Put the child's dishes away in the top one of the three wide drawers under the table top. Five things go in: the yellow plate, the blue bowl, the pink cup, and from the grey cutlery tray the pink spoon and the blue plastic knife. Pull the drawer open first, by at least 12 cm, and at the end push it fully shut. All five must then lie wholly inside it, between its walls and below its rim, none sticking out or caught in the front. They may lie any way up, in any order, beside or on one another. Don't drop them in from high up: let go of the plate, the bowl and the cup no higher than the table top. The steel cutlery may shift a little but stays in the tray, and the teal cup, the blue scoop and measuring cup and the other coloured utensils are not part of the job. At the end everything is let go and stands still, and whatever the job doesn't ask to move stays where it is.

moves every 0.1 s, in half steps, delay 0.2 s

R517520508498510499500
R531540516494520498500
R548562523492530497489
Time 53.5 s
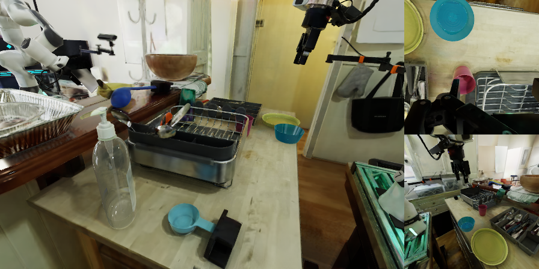C526 R583522430483598495475490404088e679448347

R556574529490536497489
R552574527491536498492
R551576528491536498494
R550576527492538497494
R548574526494536498495
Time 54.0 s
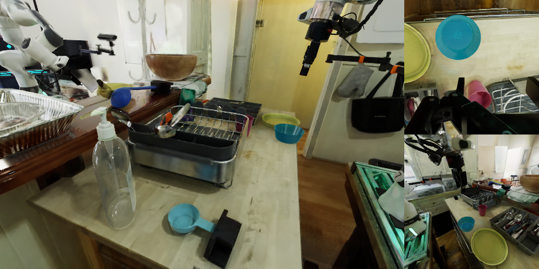C526 R592533434484598492459486410076e677447347

R550574527494538498493
R552576527492538497493
R551572525492536497493
R550574527492538497494
R550576527492538497494
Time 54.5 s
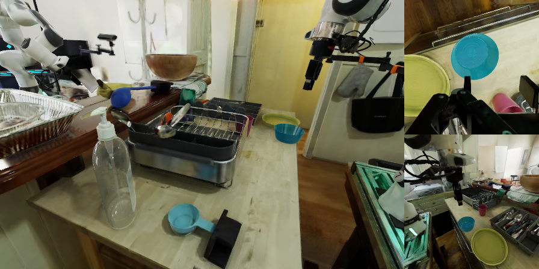C526 R604547440486598489438482423063e673446349

R545572526492538497500
R548574526492538497494
R548576529492540497494
R547572527492538497495
R548576529492538497493
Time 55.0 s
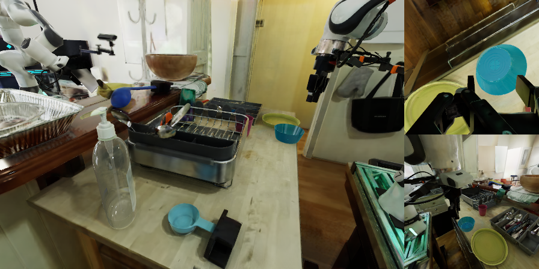C526 R613559444486598487424481438053e668445353

R548578529492540497493
R547574527492538497495
R545580526494540498492
R544582528494542501492
R538576526496538502495
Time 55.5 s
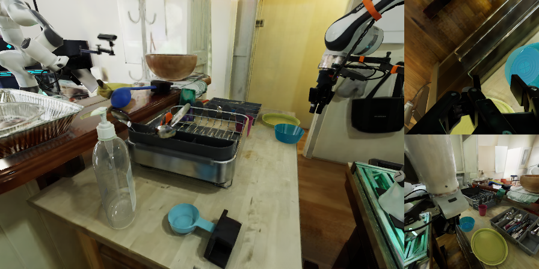C526 R623572449485598485411480458042e661444361

R535582524500540507500
R532588521500540513500
R525570516502530511500
R519572512502528517500
R508572509505530524500
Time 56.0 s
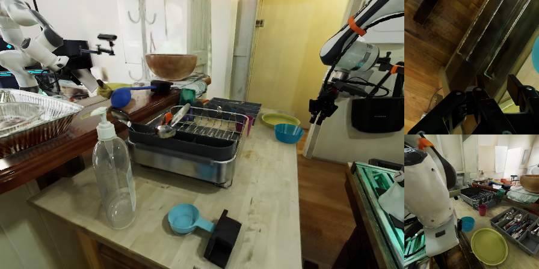C526 R629587453475596487405473485035e651446372

R498572506509532532500
R499576502509530534500
R494574498508528536500
R486572495506526539500
R481568496503526542500
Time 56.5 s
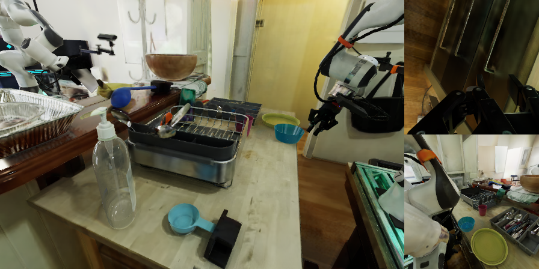C526 R628598454456590496410456502035e642450382

R478566499502524544500
R479566504501524546500
R478568509501524546500
R470572510500520543500
R462576511500516537500
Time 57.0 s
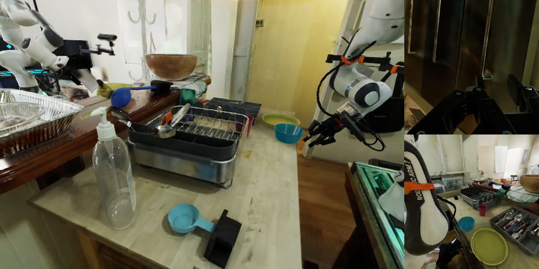C526 R623611451431572507430431517035e636460398

R469560512501510526500
R462552514501506516500
R457540518501502508500
R454532518
R458526516
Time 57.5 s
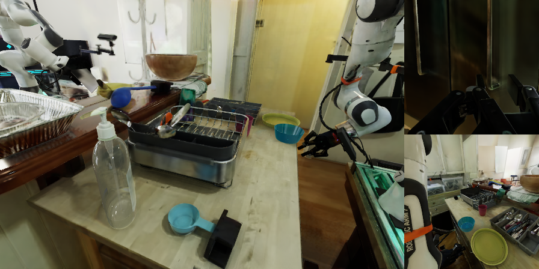C526 R618622452421560512443421523035e634471411

R470520513
R478518509502502501485
R481516508503502500485
R481514506503500500488
R479514504
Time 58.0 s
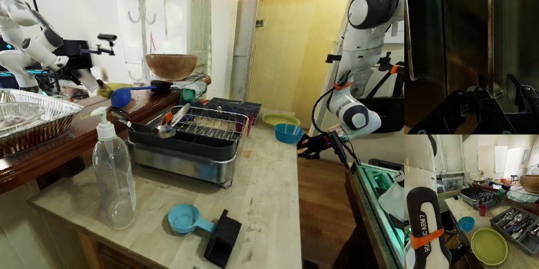C526 R612625454420559512444420523027e632475414

R479516504
R481516506
R484516505
R489512504501502498493
R495510504501502498493
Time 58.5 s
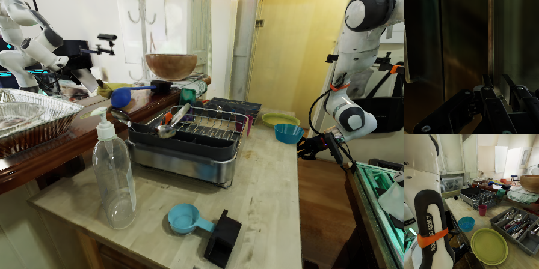C526 R609627454420558512445420522020e630477414

R498506503501502498495
R498504503
R498504503
R496504502
hold
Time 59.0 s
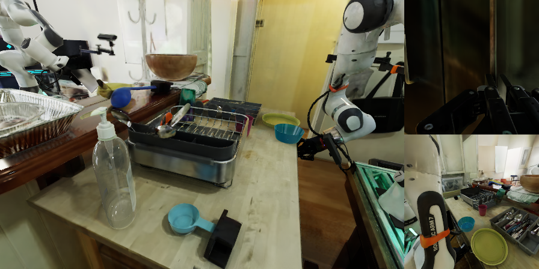C526 R609628454420558513445420523013e630478415

hold
hold
hold
hold
hold
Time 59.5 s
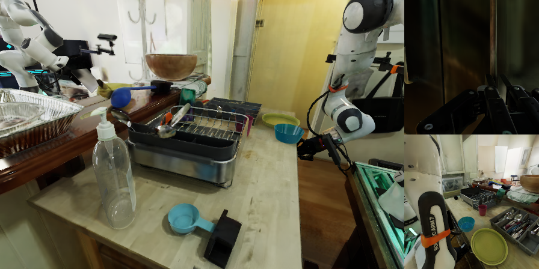C526 R608628455420559513445420523013e630478415

hold
hold
R528498489497500490500
R557500477494500481500
R580496467489498474500
R604494455485500466500
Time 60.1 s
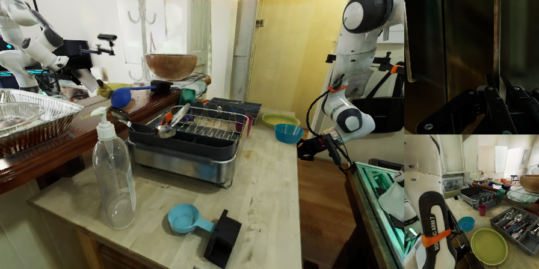C526 R609629455421560513443421523013e629477414

R622494447483502462500
R605496453487504470500
R607496453486504469500
R609496451486504469500
R613496449484502465500
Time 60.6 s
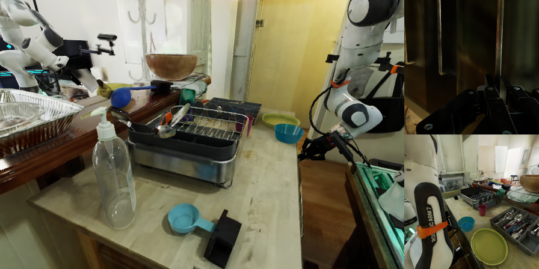C526 R621629450432572509431432525013e629473411

R591496455486502472500
R594496455486504469500
R597496453486504469500
R595496453484502471500
R592496454486502475500
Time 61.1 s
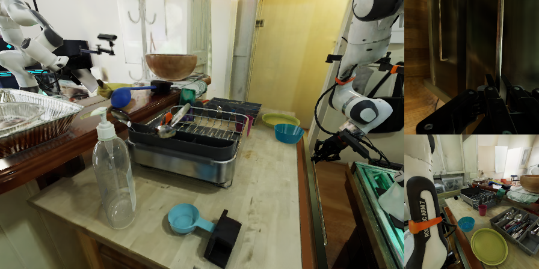C526 R637629445446584504420447530013e630470408

R585494456488502479500
R576494459489504482500
R559494464491504486500
R550492467492502487500
R543492470493502490500
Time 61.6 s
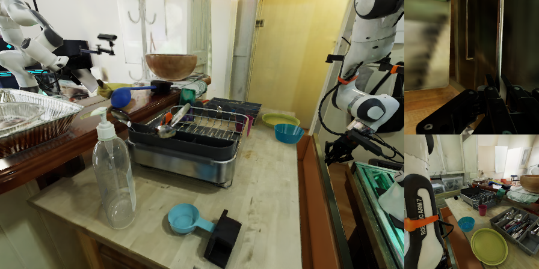C526 R649629440456590500415458532013e630468407

R537492470493502492500
R536490472493502492500
R537490470493502492500
R537490470493502492500
R540490470493502492500
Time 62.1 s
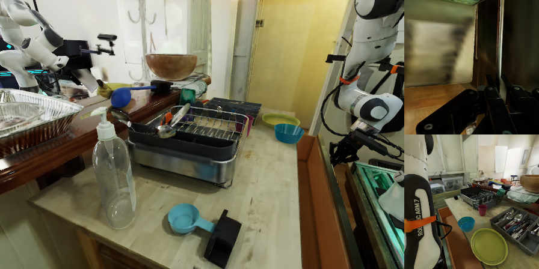C526 R652630439459591499414461532013e630468407

R540490470493502492500
R540490470493502492500
R540490470493502492500
R540490470495502494500
R539492472495502494500
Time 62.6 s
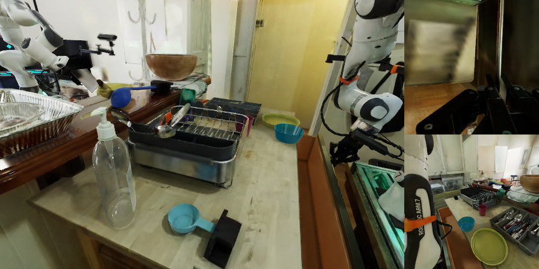C526 R652629439459591498413462532013e630468406

R539492472495502494500
R539492472495502494500
R539492472495502494500
R522480481495502496513
R503470490495502496513
R510424493490502493510
R511380496487502490500
R497344508492502491500
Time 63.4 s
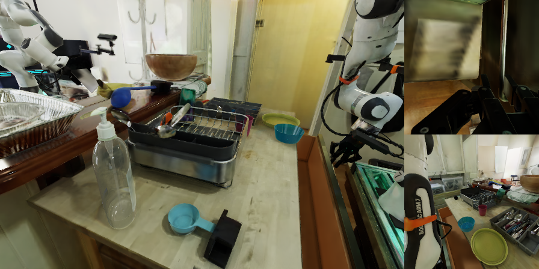C526 R655628439462593496412466532026e632465402

R476326515
R453326520505504506500
R439334522509504512500
R422354537512502517500
R412370551516500519500
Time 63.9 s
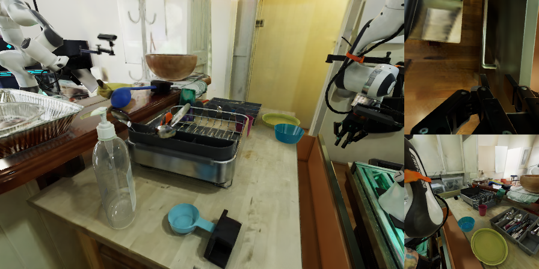C526 R658604446474596491408477531026e640452385

R416406559515500516500
R426438562513498510500
R438462566509496504500
R458482546
R463494552504498498500
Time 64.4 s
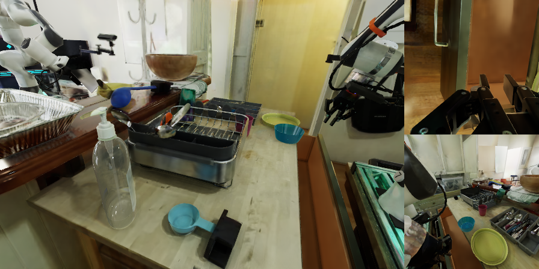C526 R643584458466594501409467526026e660445369

R471500553504496495500
R473502557505494496500
R475504554504494495500
R487508538501494496500
R490508530500496497500
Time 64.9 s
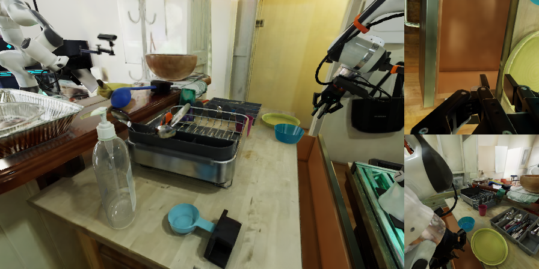C526 R634581470465593506409464522026e652446373

R492506524498496499500
R491502518
R491500516497496500500
R492500511497494500500
R490502510496494502500
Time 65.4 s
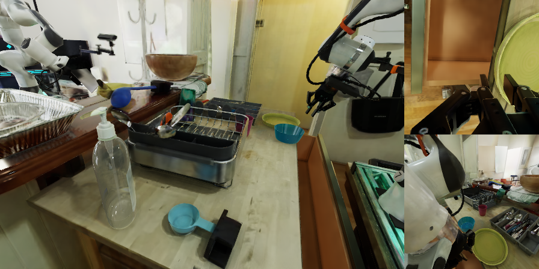C526 R631581476467594509408466521026e644448377

R491502508496496502500
R491502508496496502500
R495502504496496502500
R498502499493496502500
R500502493493496502500
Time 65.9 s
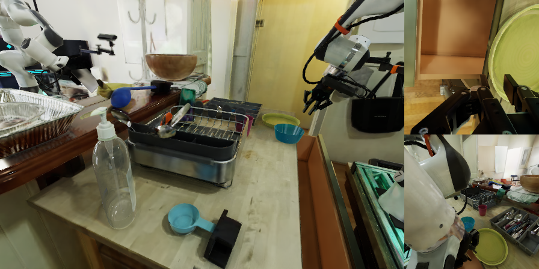C526 R629581479467594510408466519026e641448379

R502502491493498502500
R502502491493498502500
R502502491493498502500
R505502494495498504500
R507502498
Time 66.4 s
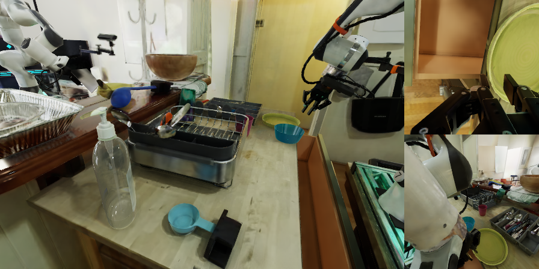C526 R628581479467594509408466519026e640449379

R507500498
hold
hold
hold
hold
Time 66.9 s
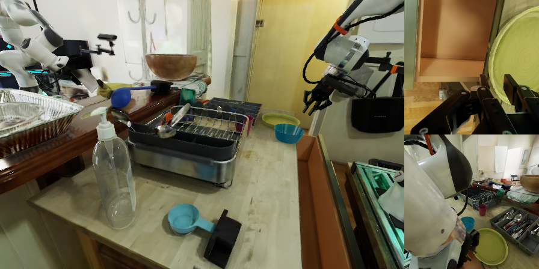C526 R629581479466594507408465519026e639449380

R490520500
R480538503
R473562502
R471578506
R477578508499500494500
R484572511499500492500
R494550511500500493474
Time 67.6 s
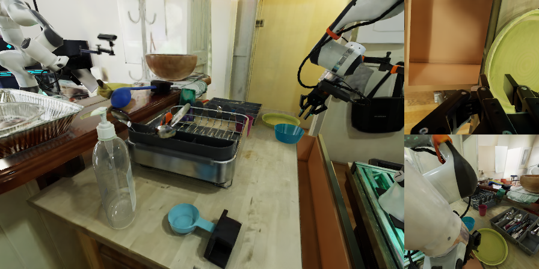C526 R624588478463593507409463519026e634452383

R502528511502500494474
R506512509502500497477
R507504508502502497487
R505502504501502498495
R504504501501502498495
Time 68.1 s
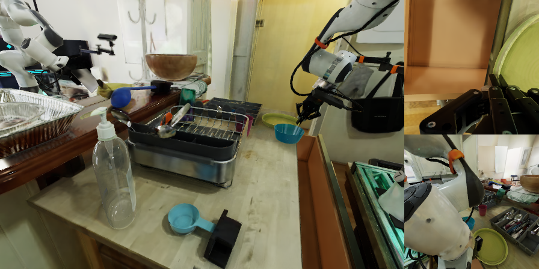C526 R623595479466594506408465518005e627456388

R503504500501500498495
R504504498
R504502498
R504502498
R504502498
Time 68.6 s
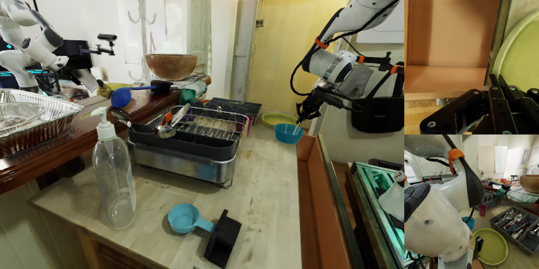C526 R623595480465594506408465519004e627456389

R504502498
R504502498
R504502498
R505502496
R514478491
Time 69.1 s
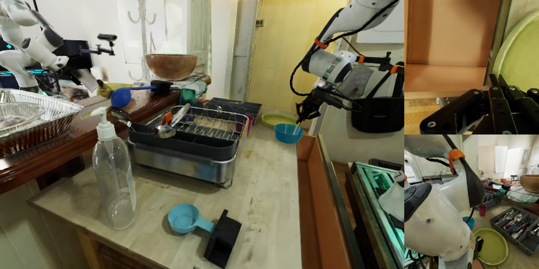C526 R623595480466594507408465518004e628456388

R524452488
R533430482
R532412477
R512424477498504506496
R495444476498506509496
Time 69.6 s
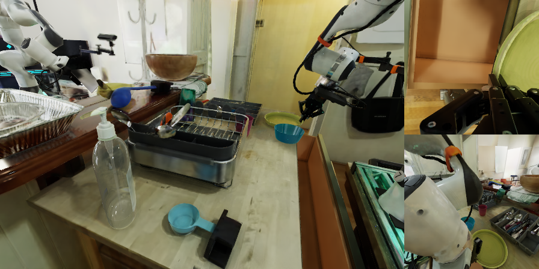C526 R628592480470595507406469516004e630454387

R487468478497504508496
R487482480495504506496
R489488484496504505496
R491488488496504505496
R492488491
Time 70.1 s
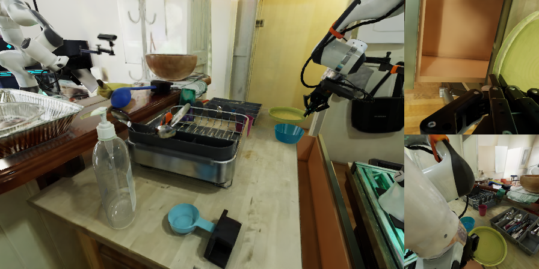C526 R629585479468594508407467517004e638450381

R495488494
R496492495
R498494496
hold
hold
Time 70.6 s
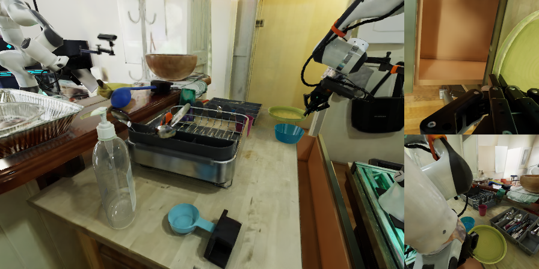C526 R628584478467594508408466519004e639449380

hold
hold
hold
hold
R502502504
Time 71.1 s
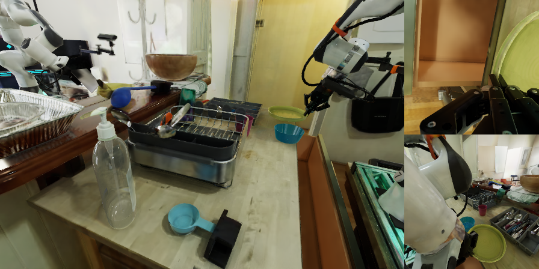C526 R628583477466594508408465519004e640449380

R502502504
R502502504
R502502504
R502502504
R502502504
R502502504
R502502504
R502502504
R531500496498492493496
R559500484495486486496
R558498483495486486496
R567496477494486485496
R570494473494484485496
R577492467492482484496
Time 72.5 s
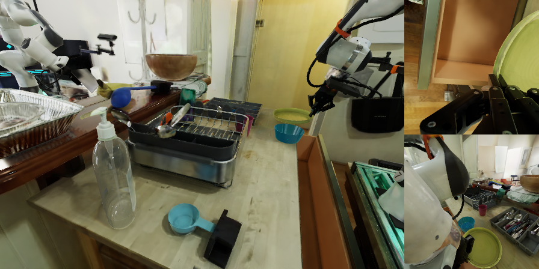C526 R637584475473596503405473513004e641449380

R559490471494486491496
R560488470493484492496
R562486467492482491496
R572486464491478488496
R556486472493482492496
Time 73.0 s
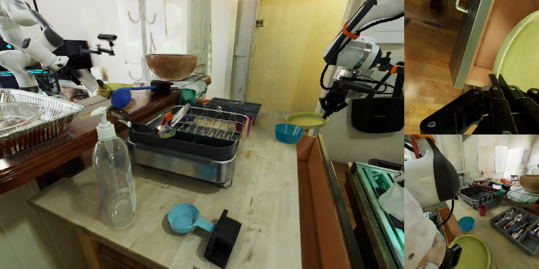C526 R651584471483598495401483504004e643449380

R558486473493482492496
R562488471493480492496
R573488469492476491496
R558488476492480494496
R548506476489476492496
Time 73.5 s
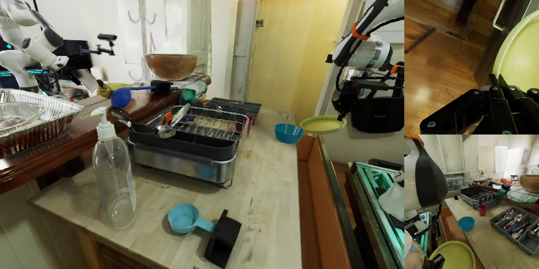C526 R667584464496599486400495493004e645448380

R541522476485470486496
R501540488487476488496
R466550502490482490496
R434556515493488492496
R444544518496492495496
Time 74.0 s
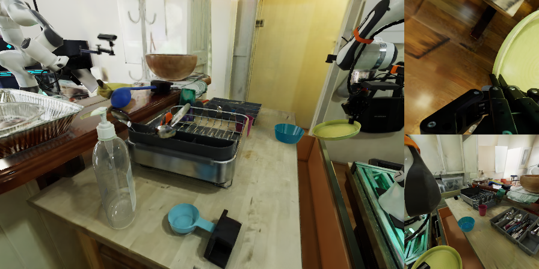C526 R673586460502598480402498482004e644449382

R440544523
R436546525
R424550528
R442540524
R441544526
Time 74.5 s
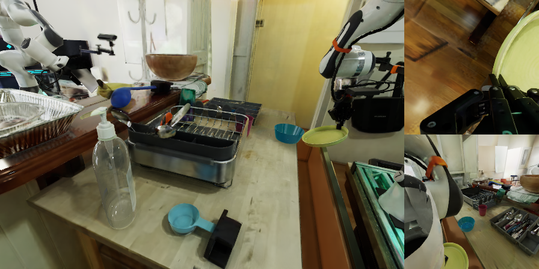C526 R662594461506597475403500478004e633454388

R437548528507502500496
R424554531508502503496
R441544526506502502496
R441548526510498507496
R438554529510494513496
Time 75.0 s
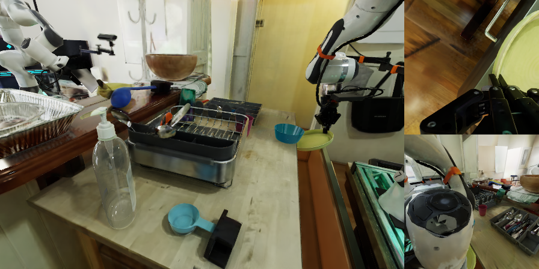C526 R648601464505597475403499476004e626459392

R438554526512490517496
R445558527516484525496
R452558524520478533496
R460560523525472536496
R470560520528470539496
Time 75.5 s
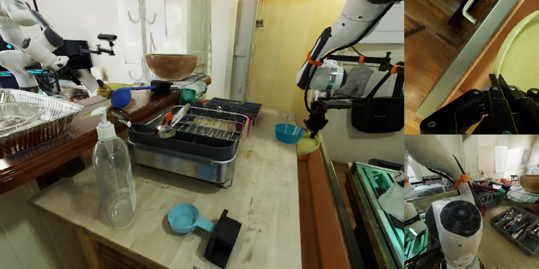C526 R637610467495598481405489470004e624463397

R476572515530468527496
R481580508529468514496
R486566502523476502496
R490564497519478492496
R492558497516482485496
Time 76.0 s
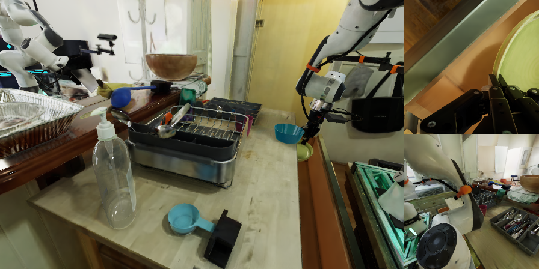C526 R632621471479598492415478452004e627467404

R494554501515484484496
R497550500514486485496
R500536503511490488496
R502530504510492487496
R502524504508494489496
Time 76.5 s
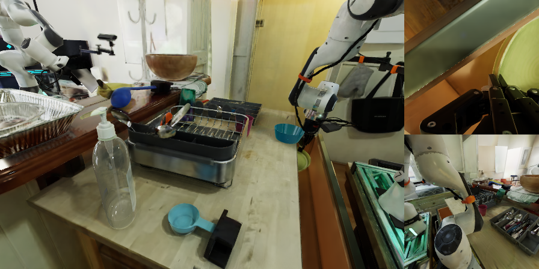C526 R630631470486599497420487442004e624472408

R500524503508494489496
R500524503508494489496
R502526501508494489496
R502526501508492489496
R502522501509494492496
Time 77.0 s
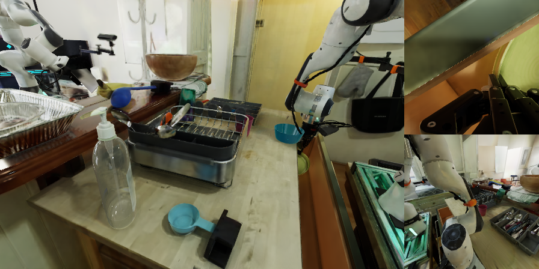C526 R630634470491600498421492439004e621475409

R502514501508496493518
R503508500506498495518
R503504500506498495517
R503502500506498495507
R501504498505498496500
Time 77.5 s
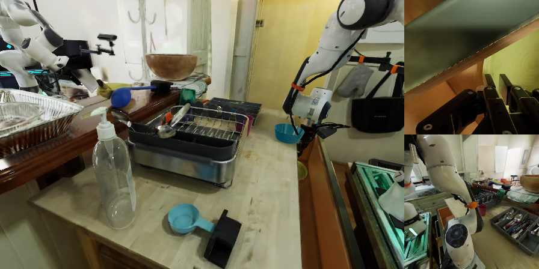C526 R630637471493600500423494437018e620478410

R501504496
R502504494
R503502492
R502498494
R502498494
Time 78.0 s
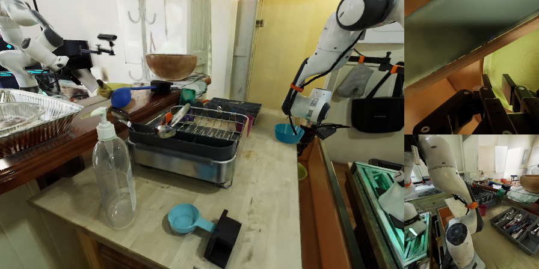C526 R630638471495600502423497436022e619478410

R501496496
R500496497
R500496497
R498496499
R498496499
R498496499
R498496499
R498496499
R498496499
R498496499
R500496500
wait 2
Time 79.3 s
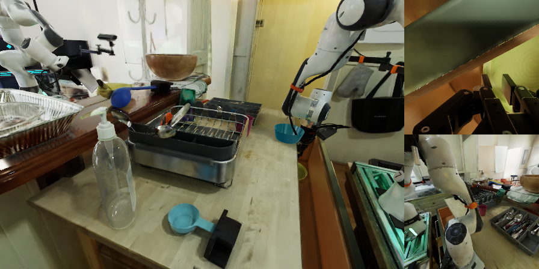C526 R630638470495600502423497436022e619478410

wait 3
R501474498
R504446498
R506404495497498500500
R508370489493498502500
R504350481489498504500
